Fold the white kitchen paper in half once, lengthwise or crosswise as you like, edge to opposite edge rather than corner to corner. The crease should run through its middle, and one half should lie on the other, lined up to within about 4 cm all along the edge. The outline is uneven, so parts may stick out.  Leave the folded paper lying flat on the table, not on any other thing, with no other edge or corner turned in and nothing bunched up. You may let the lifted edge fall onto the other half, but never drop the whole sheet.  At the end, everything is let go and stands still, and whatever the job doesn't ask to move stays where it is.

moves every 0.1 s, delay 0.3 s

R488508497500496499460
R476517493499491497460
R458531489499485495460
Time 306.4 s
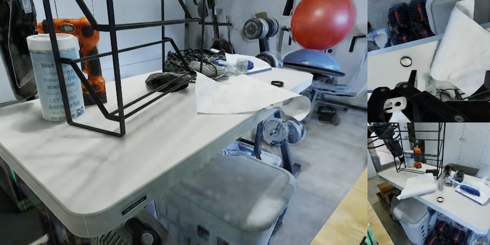C525 R606489436480596521419496442089e663434311

R444541487499480494468
R437548487499477494477
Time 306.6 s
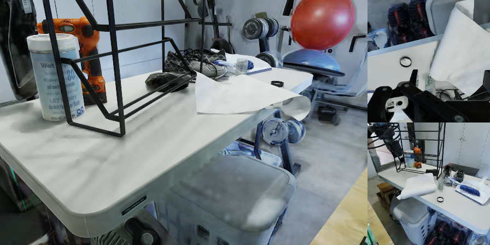C525 R605490436480596521420496441082e664434311

R435552486498476494486
R436554487498475494495
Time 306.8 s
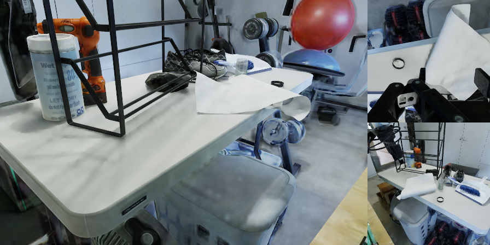C525 R599494433482597518424498435063e664433313

R437555488498475494500
R439557489498475494500
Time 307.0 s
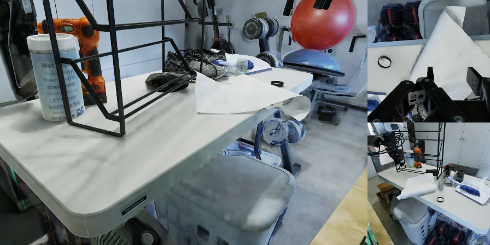C525 R590501431483597515432500427047e663431318

R440559489497476494500
R443562490497476494500
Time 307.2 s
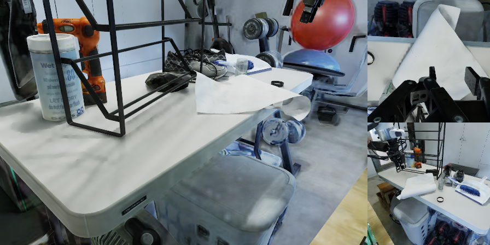C525 R581509428485598512442502419045e661428324

R445564491497476494500
R450565494497476494500
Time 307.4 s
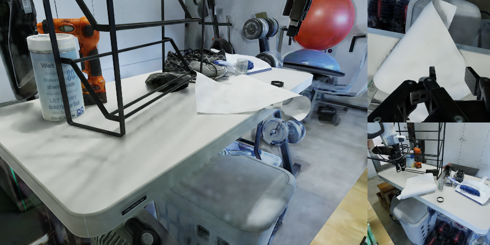C525 R572518425488599510453503412045e656425331

R453565496497477494500
R461562500498479495500
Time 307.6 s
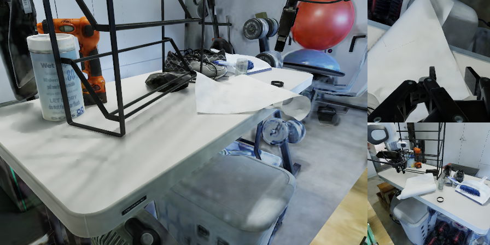C525 R565527423490599507464503407045e650422338

R466559502498481496500
R474553503498483497500
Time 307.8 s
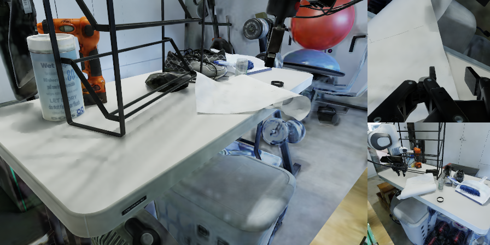C525 R558537420493600504476503403045e642421344

R479547504498485497500
R484536504499488498500
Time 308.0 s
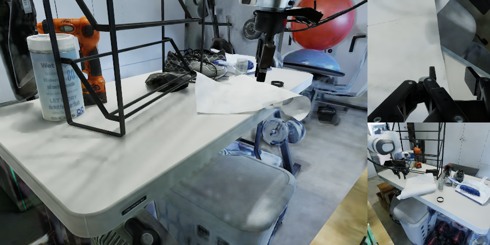C525 R554546419496600503486502401045e633420350

R487528505499491499500
R489516504500494501500
